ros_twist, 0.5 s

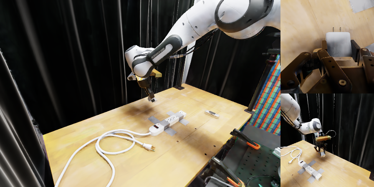R 690 -30 89, -16 -38 -91, -92 38 1, 42. Camera 138 532 518, 68 -57 -45, -63 -77 3

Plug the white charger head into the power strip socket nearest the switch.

twist: {linear: {x: -0.078, y: 0.005, z: 0.038}, angular: {x: 0.54, y: -0.12, z: 0.15}}
gripper: {position: 0.002}
